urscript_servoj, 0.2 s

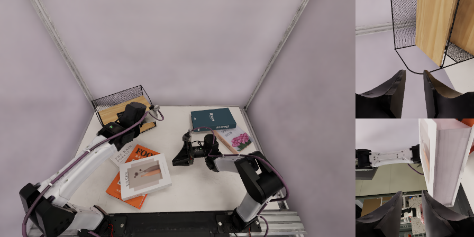R joints 24 101 39 54 -72 84, 233 -12 163, -9 99 -6, -2 -6 -100, 27. L joints -32 85 84 -34 -42 56, 391 222 308, 86 24 -46, -39 -28 -88, 27. Camera -68 1 836, 64 -4 -77, -2 -100 3
servoj([0.4220, 1.7674, 0.6768, 0.9355, -1.2480, 1.4653]) # right
rq_move(176) # right
servoj([-0.5661, 1.4754, 1.4617, -0.5875, -0.7263, 0.9770]) # left
rq_move(175) # left

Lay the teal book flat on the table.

servoj([0.4186, 1.7398, 0.6753, 0.9255, -1.2441, 1.4575]) # right
rq_move(173) # right
